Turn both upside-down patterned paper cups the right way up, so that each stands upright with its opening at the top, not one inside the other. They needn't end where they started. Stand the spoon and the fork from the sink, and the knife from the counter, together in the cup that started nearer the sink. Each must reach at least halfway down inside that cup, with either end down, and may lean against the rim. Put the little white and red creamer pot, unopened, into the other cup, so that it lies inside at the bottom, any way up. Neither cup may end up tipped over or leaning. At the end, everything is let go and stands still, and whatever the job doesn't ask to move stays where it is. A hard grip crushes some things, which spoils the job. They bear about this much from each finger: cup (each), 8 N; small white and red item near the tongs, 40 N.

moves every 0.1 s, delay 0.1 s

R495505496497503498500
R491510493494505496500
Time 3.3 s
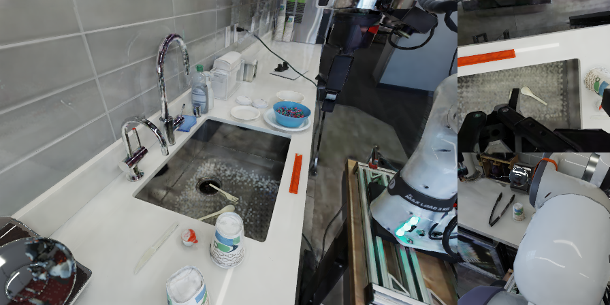C538 R554554356499599490453491412089e669479328

R481519486489510492500
R472525481484514489500
R464528479482516487500
R459529480481517486500
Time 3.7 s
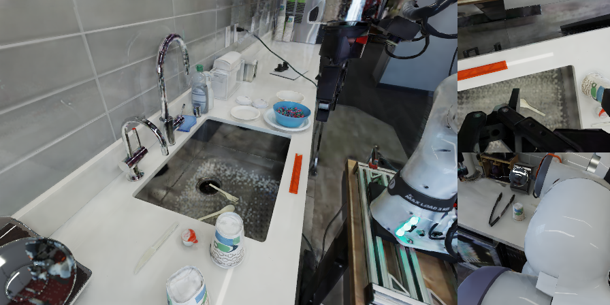C538 R551560352504598480446486417089e662474331

R457528481480518485482
R457528481480519485482
R457527482480519485485
R457527483480519485500
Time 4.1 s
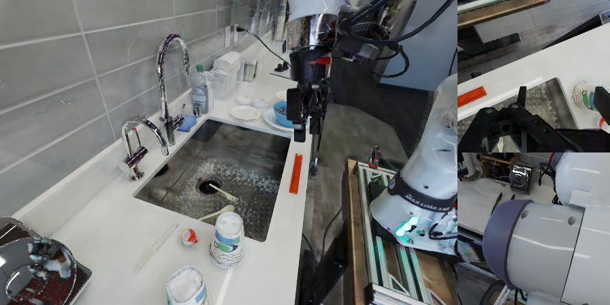C538 R543569345513591461431480431073e642466338

R458526483480519486500
R458526483480519486500
R459526483480519486500
R460525483480519486500
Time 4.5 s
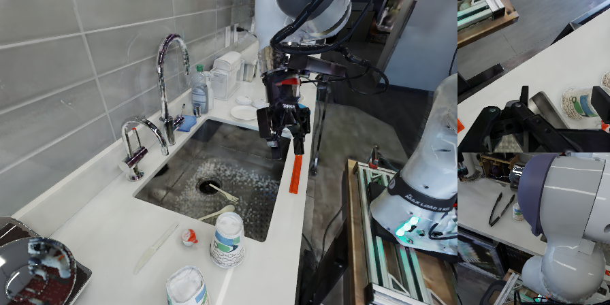C538 R532578338515578439416478451071e620464347

R462524483480519487500
R463523483480518487500
R464522483480518487500
R465521483479518487500
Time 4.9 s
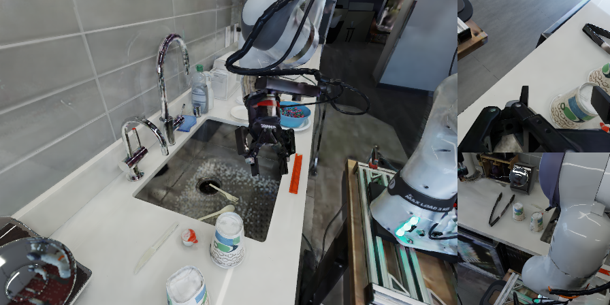C538 R524586333511565425407480468071e605466352

R466520484478519487500
R467520485479519488500
R474513491484514491500
R476511492485512492500
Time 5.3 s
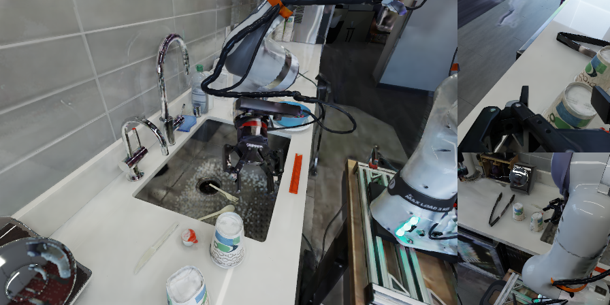C538 R517593328503549413402486489071e591472358

R477507492486512493500
R478506492486512494500
R482504495489509495500
R484503495490508495500
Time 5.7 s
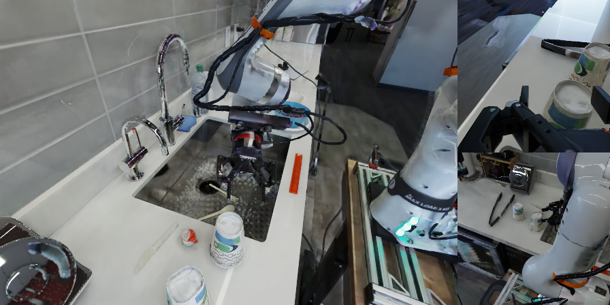C538 R512598325496538408400492501071e583477361

R485501495491507496500
R486500495491507496500
R487500494491507496500
R487500495492507496500
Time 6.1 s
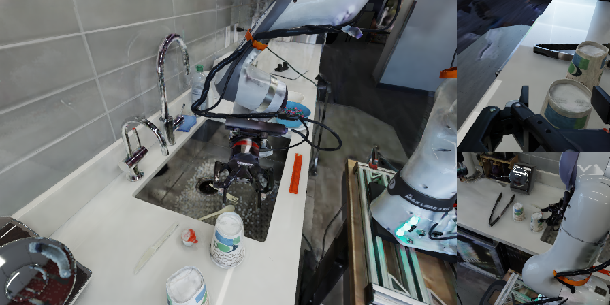C538 R510600323492532406400495507071e579480363

R487500495492506496500
R488499496492506497500
R490497498494504498500
R491496499495503498500
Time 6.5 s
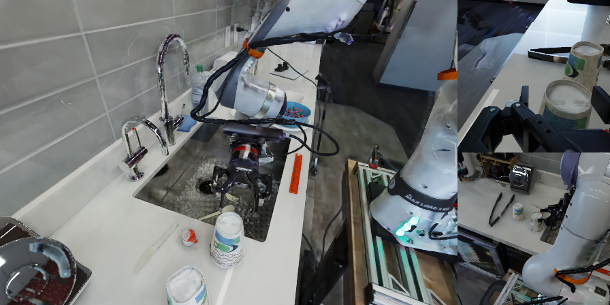C538 R509602321488527405401499512071e577482364

R492494500496502499500
R492493500497502499500
R492493501497502499500
R492494501497502499500
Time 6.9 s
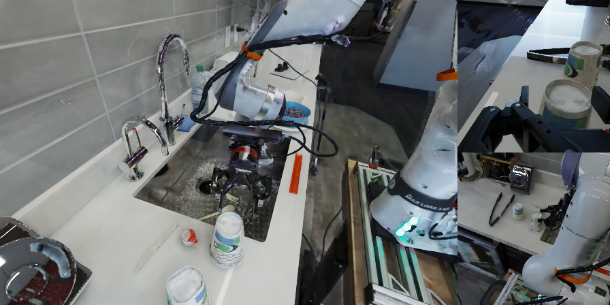C538 R508602321487526404401499513071e576482364

R494495501
R496497501
R498499500
hold
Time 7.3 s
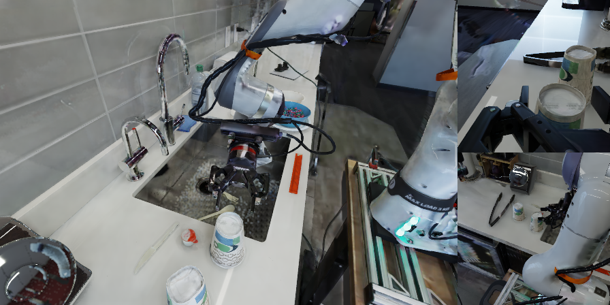C538 R506601322486524404401500514071e576483365

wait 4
R498501499
R495502499
R492503498
R492504498
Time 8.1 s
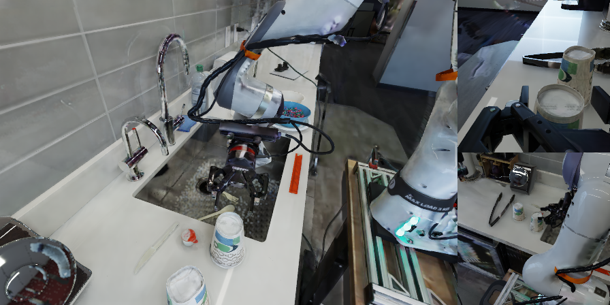C538 R505601321486524404401501515071e575483365

R494507498
R496510498
R498511498
R498512497
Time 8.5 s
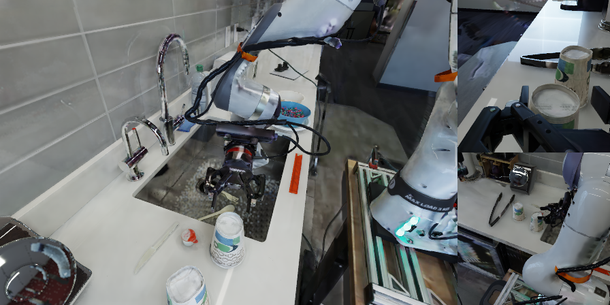C538 R504602321486523404401501515071e574484365

R498512496
R498512497
R498512496
R498512495502500502500
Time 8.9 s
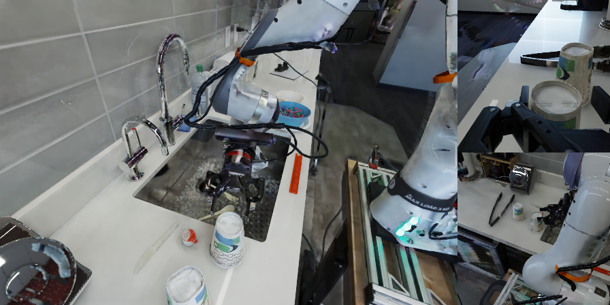C538 R504603320486522403401502515071e572486366

R499512494503500502500
R499512493503500503500
R499512492504499503500
R499512492504499503500
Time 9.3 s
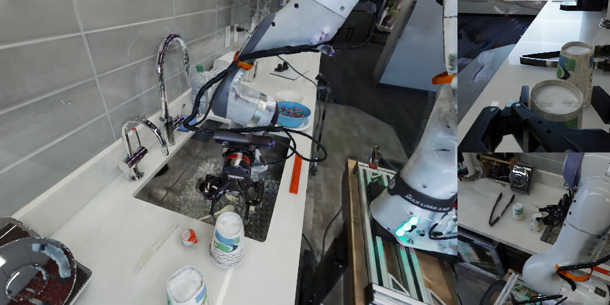C538 R504605319486521403401503515071e571487366

R499513492504499503500
R498513492504500503500
R498513493504500503500
R499514494503500503500
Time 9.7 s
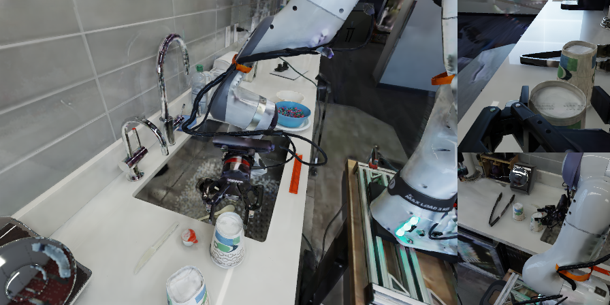C538 R503606316486522403401503515071e570488366

R499515494503499503500
R499515495504499503500
R499516496504499503500
R499517496504500503500
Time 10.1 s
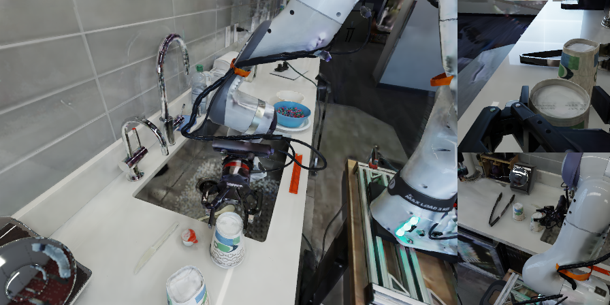C538 R503608315486521403401503515071e569489366

R499516497504500503500
R500517497504500503500
R500517498504499503500
R500516498504499503500
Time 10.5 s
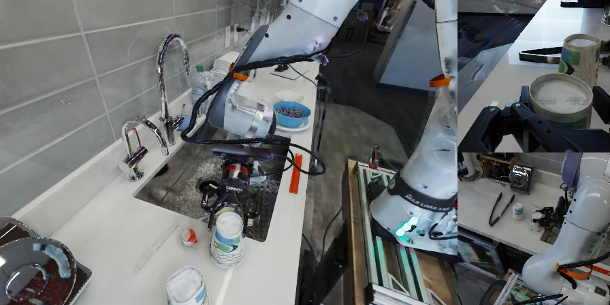C538 R503611314486522403401503515071e568490366

R499517498503499503500
R500518498503499503500
R500517498504499503500
R500518498504500503500
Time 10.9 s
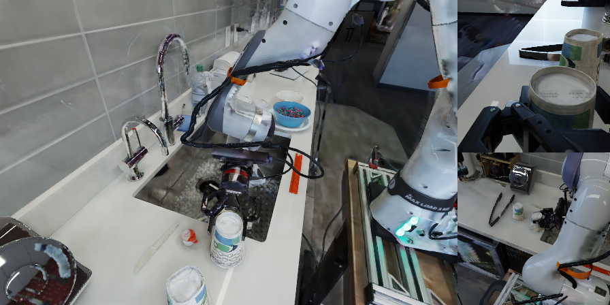C538 R503613314486521403401503515071e566492366

R500517498504500503500
R500516498504499503500
R500517499504499503500
R500518499504499503500
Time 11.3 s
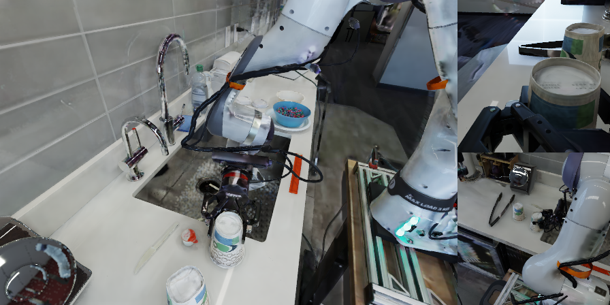C538 R503615314486521403401503515071e565494367

R500517499504499503500
R500518499504499503500
R500518499504499503500
R500517499504499503500
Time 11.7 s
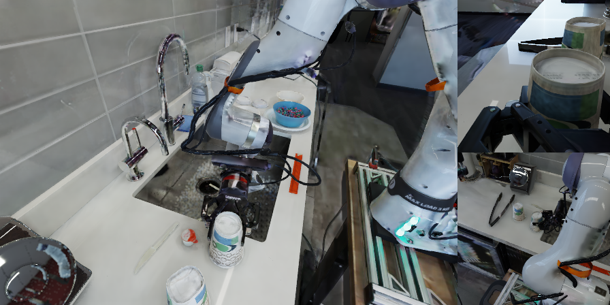C538 R503618314486521403401503515071e564496367

R500517499504499503500
R500518499504499503500
R501518500504499503500
R500500500500500500500
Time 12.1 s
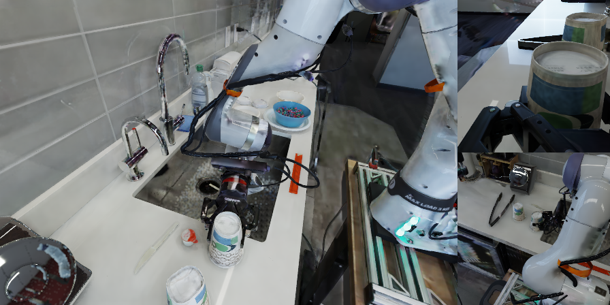C538 R503619313486521403401503515071e563497367

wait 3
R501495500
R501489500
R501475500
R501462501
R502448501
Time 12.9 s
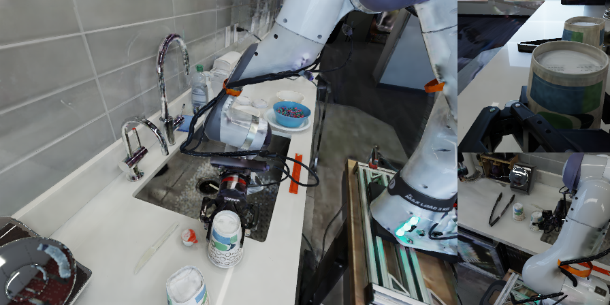C538 R502617313486520403401504515071e563496367

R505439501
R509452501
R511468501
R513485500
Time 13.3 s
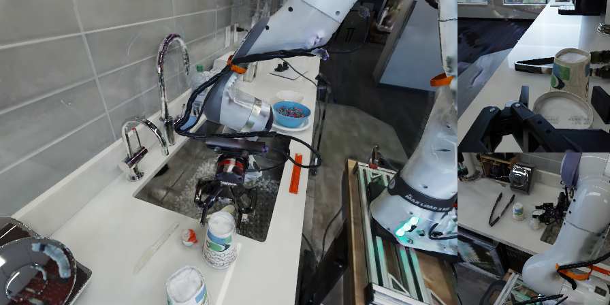C538 R499603313486519403401503515071e569488365

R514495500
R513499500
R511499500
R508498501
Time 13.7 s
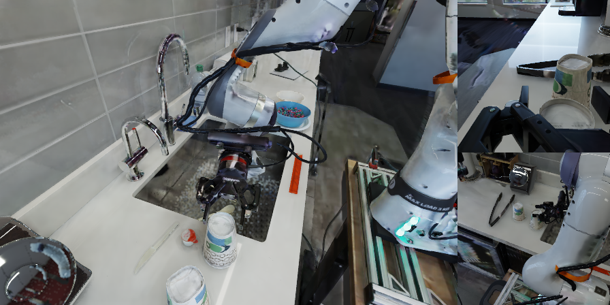C538 R501601313486520403401504515071e572486364

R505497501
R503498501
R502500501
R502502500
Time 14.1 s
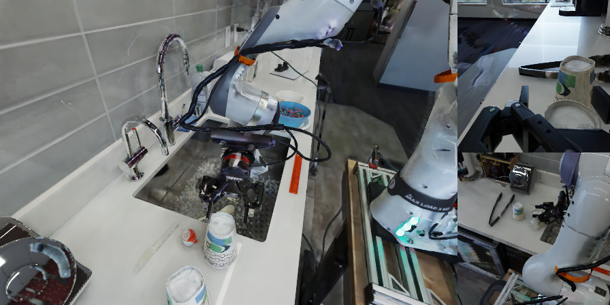C538 R502600313485520403401504516071e573484364

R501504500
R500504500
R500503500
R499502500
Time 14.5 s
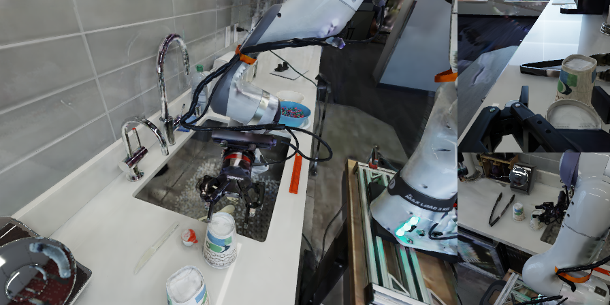C538 R503600313486521403401504515071e574484363

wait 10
R497501506
R496501511501500501500
R495501514
R496500512501500501500
R497500511501499501500
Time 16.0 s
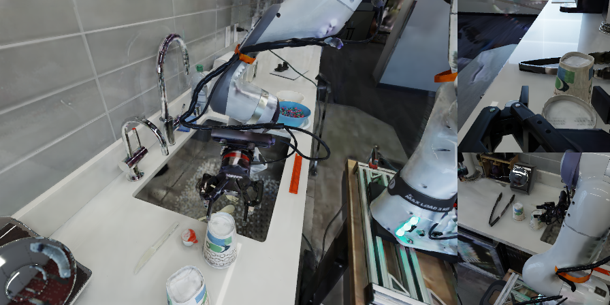C538 R502601316486522404401503515071e573484364

R498501510
R497501511501499501500
R497500512
R497500512501500501500
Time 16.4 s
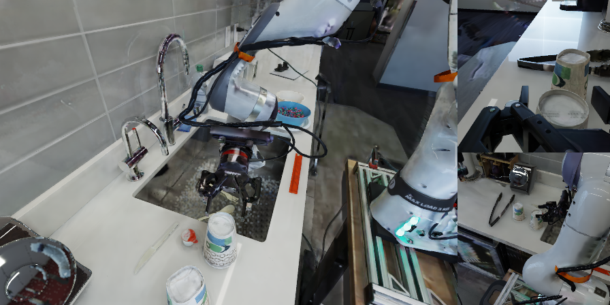C538 R501601318486523404401501514071e573485365

R498500510
R499499507
R500499504
R500499503
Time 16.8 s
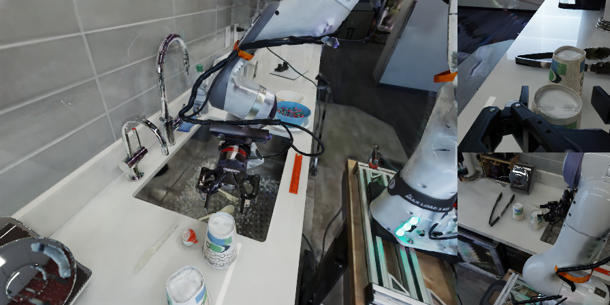C538 R501601320486524404401500515071e574485366

R500499502
R500499502
R501499502
hold
hold
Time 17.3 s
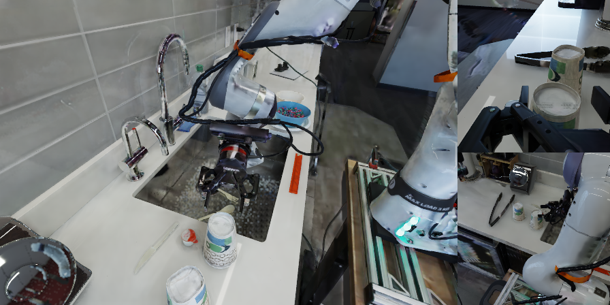C538 R500601321486525404401500515071e574485366

R501498498
R500499498
hold
hold
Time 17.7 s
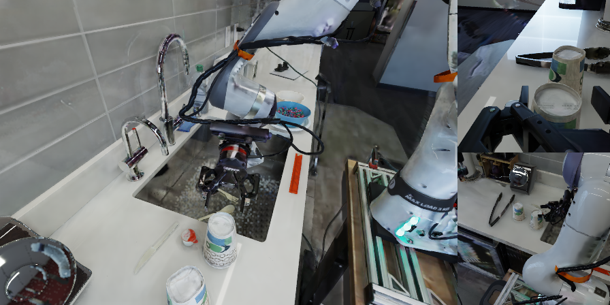C538 R501601321486524404401500514071e573485365

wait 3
R498501499
R495503498
R494503497
R495506497
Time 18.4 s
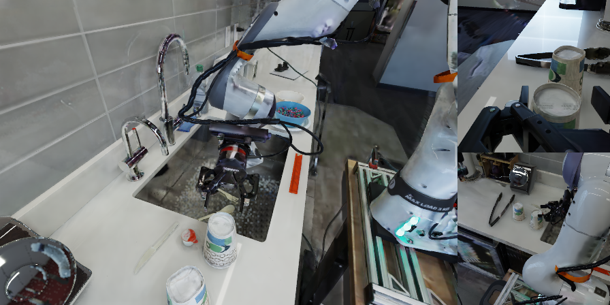C538 R500601321486524404401500514071e573485365

R496508496
R497509497
R497510497
R496510496
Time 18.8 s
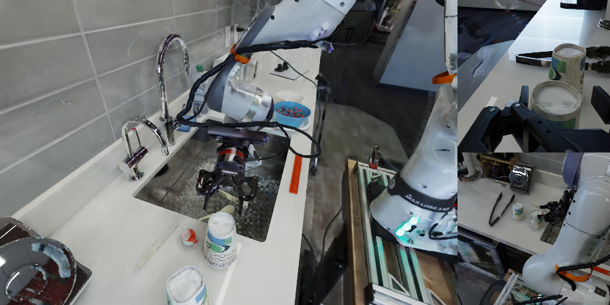C538 R500603320487524404401501513071e571487366

R496509496
R495509495
R495509494
R494508493
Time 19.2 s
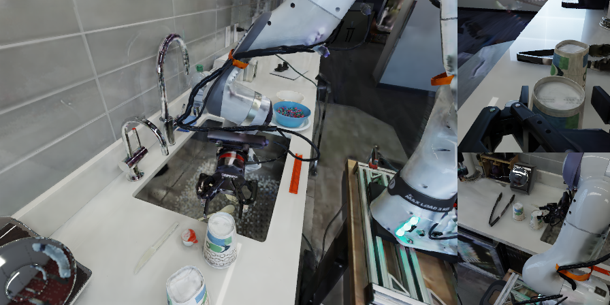C538 R500605319488523403401501513071e570488366

R494507492
R493507491
R492506491501503501500
R491507490501503501500
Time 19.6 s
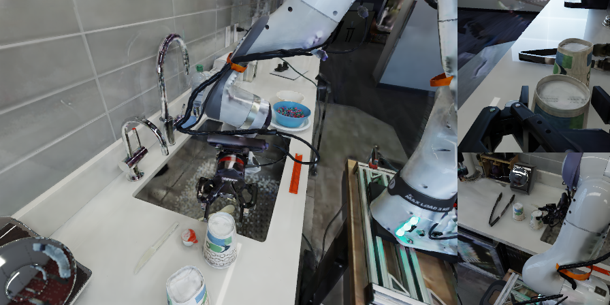C538 R501607318489523403401501511071e569489366

R490508490501504501500
R490508491501504501500
R491509491501504501500
R491510492501504501500
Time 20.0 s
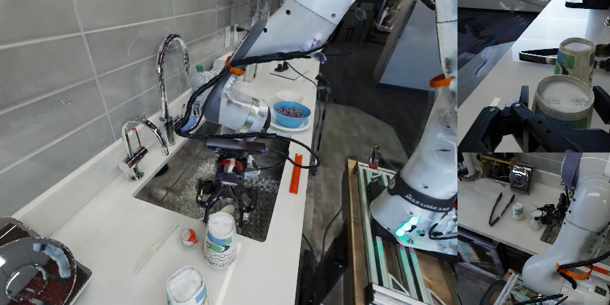C538 R501608316490523403401501511071e568490365

R491510493501504501500
R490511494501504500500
R490511494501504500500
R490511494502504501500
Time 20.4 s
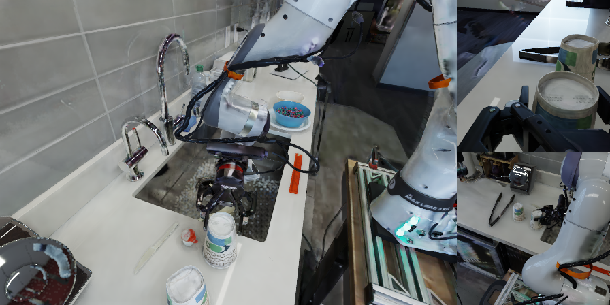C538 R501610315490523403401501511071e566491365

R491511494502504501500
R491511495501504501500
R491510495501504500500
R491511496501504500500
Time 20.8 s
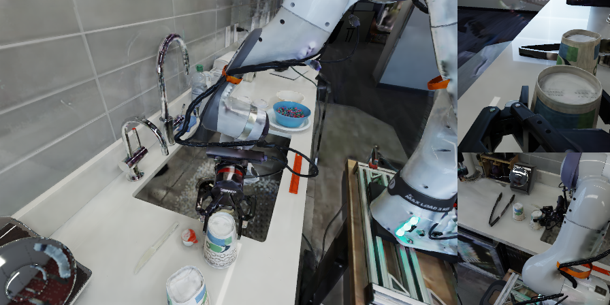C538 R500612314490523403401501511071e565493365

R491512496501504501500
R491511496501504501500
R491512496501504501500
R490512496501504500500
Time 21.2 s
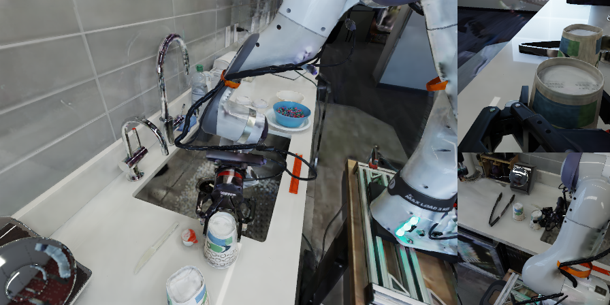C538 R500615314490523403401501511071e564495366

R490511496501504500500
R490512496502504501500
R491512496502504501500
R491511496501504501500
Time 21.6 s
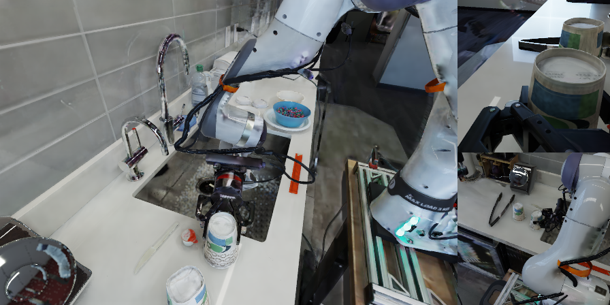C538 R500618314490523403401501511071e562497366

R491511496501504500500
R491512496501504500500
R491511496501504501500
R491514497501504501500
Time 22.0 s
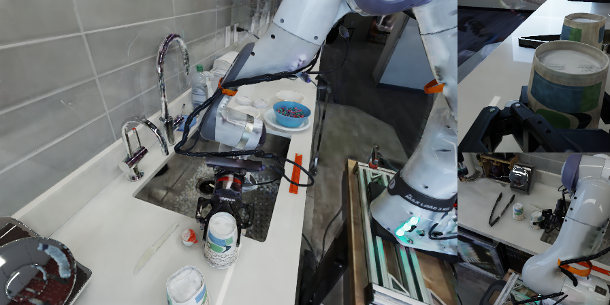C538 R500619314490523403401501510071e562498367

R491517497501504501500
R500500500500500500500
hold
hold
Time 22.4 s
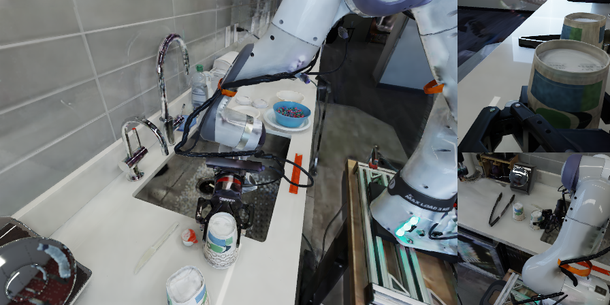C538 R500619313490522403401500510071e562497366

hold
R500494500
R500488500
R500474500
R500460500
R501445500
R504435500
R507448499
